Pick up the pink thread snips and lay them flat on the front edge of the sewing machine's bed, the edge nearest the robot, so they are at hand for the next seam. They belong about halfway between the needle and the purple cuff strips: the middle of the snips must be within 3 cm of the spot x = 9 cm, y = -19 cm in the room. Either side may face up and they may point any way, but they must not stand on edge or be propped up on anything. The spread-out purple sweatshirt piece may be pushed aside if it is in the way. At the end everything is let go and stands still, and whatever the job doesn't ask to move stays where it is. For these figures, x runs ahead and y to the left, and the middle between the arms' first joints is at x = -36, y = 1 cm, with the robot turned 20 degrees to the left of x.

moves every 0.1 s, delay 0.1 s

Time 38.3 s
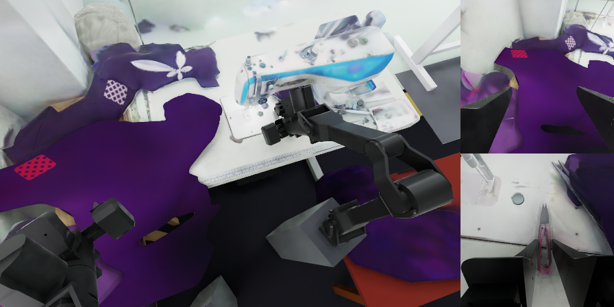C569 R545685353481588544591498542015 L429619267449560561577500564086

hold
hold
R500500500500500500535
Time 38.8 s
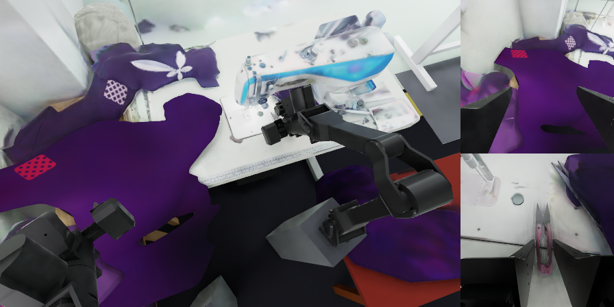C569 R545685353481588544591498542044 L429619267449560561577500564086

R500500500500500500506
hold
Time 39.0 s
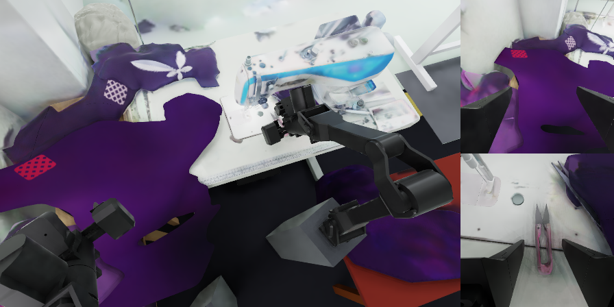C569 R545685353481588544591498542049 L429619267449560561577500564086

hold
hold
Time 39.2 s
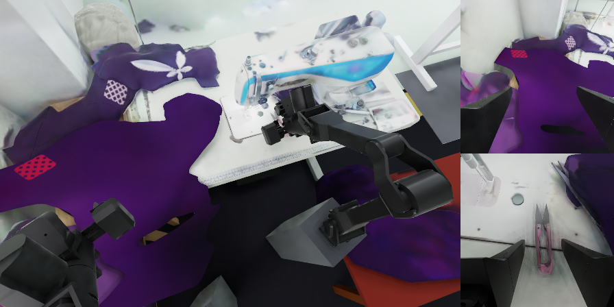C569 R545685353481588544591498542049 L429619267449560561577500564086

hold
R504491492
R507483484
R514471472
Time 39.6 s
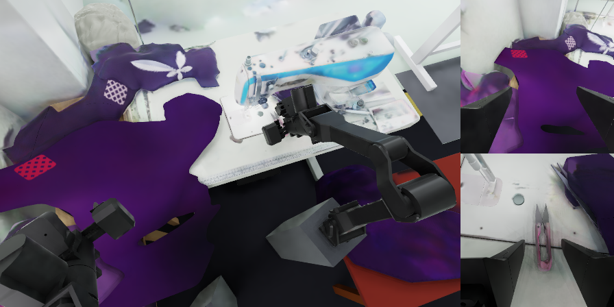C569 R546681350481588545591498542049 L429619267449560561577500564086

R518461463
R516466468
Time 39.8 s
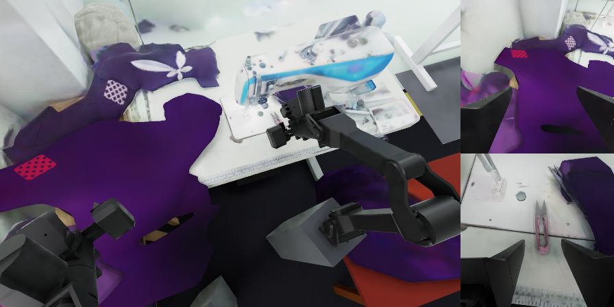C569 R550673343481587545591498542049 L429619267449560561577500564086

R511476476
R505488488
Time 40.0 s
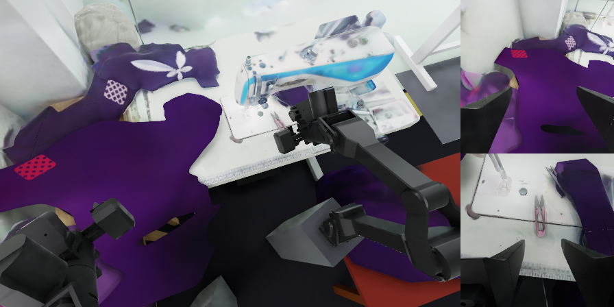C569 R552668338481588545591498542049 L429619267449560561577500564086

R502495496
hold
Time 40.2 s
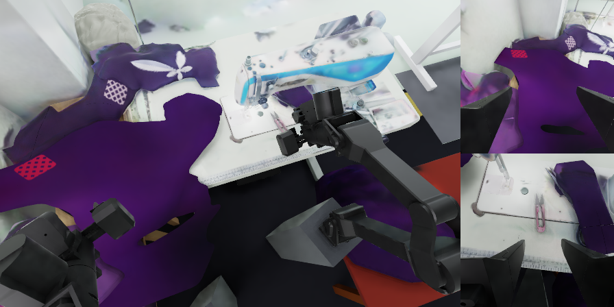C569 R552667337481588545591498542049 L429619267449560561577500564086

hold
hold
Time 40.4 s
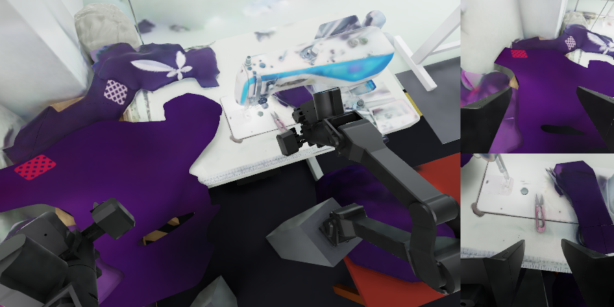C569 R552667337481588545591498542049 L429619267449560561577500564086

hold
hold
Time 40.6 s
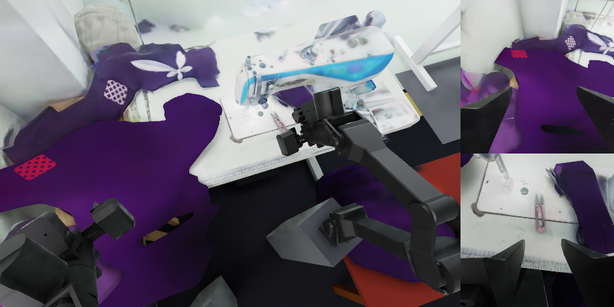C569 R552667337481588545591498542049 L429619267449560561577500564086

hold
hold
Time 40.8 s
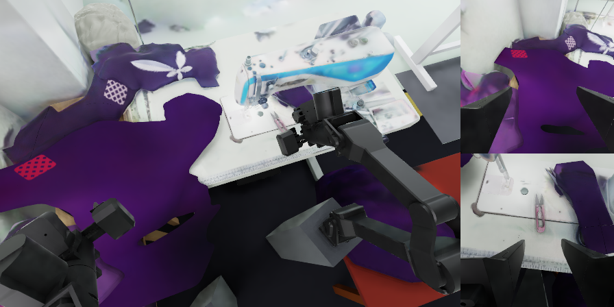C569 R552667337481588545591498542049 L429619267449560561577500564086

hold
hold
